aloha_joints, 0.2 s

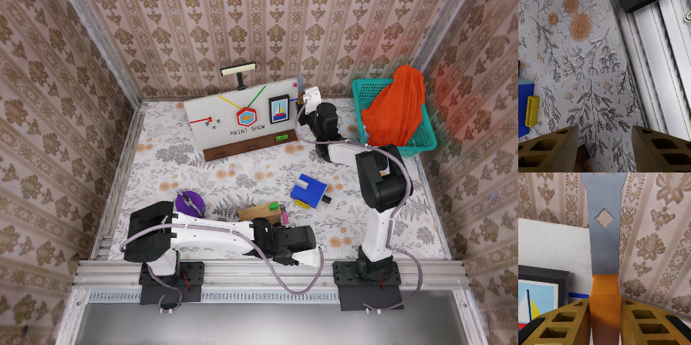R joints 17 113 67 39 3 -9, 549 -130 201, 96 27 -13, 29 -94 16, 18. L joints -88 96 63 -29 -10 28, 64 -89 92, 21 -44 -87, -90 26 -35, 38. Camera -165 4 949, 49 2 -87, 0 -100 -3
[-1.534, 1.683, 1.107, -0.509, -0.182, 0.482, 0.41, 0.291, 1.979, 1.174, 0.682, 0.048, -0.158, 0.19]

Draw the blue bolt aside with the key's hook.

[-1.534, 1.683, 1.107, -0.509, -0.182, 0.482, 0.41, 0.293, 2.049, 1.206, 0.651, 0.052, -0.175, 0.04]
